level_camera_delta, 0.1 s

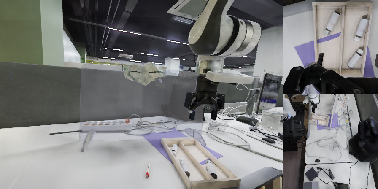R 243 137 434, 0 100 -1, -99 0 -15, 88. Camera 330, 1 12 99, 100 -5 0

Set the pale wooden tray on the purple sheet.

done
